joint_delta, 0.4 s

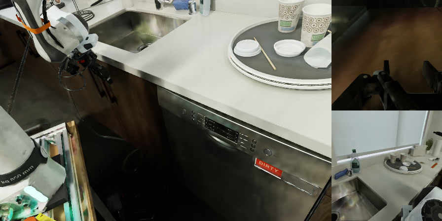R joints 21 24 33 -137 -68 150 92, 291 401 684, 29 -3 -96, -32 94 -13, 51. Camera 274 -494 1207, 20 72 -67, 90 -41 -17

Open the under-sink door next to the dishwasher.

R591561477566396476629499
